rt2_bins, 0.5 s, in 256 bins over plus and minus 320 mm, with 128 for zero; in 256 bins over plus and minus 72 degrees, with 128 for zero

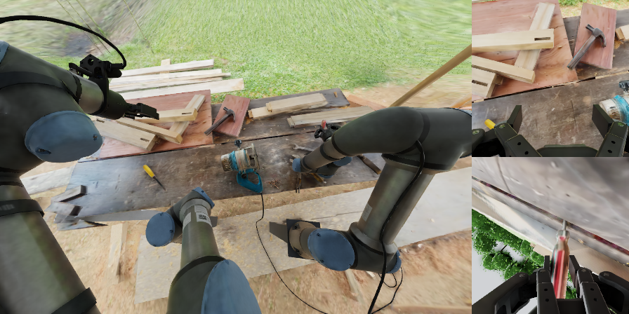R 633 -470 58, 90 -11 -41, -12 86 -50, 26. L 369 365 407, 46 0 -89, 2 -100 1, 88. Camera 74 -7 764, 40 9 -91, 9 -99 -6

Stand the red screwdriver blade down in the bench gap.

0 128 128 128 132 129 128 254 128 128 128 128 128 128 0
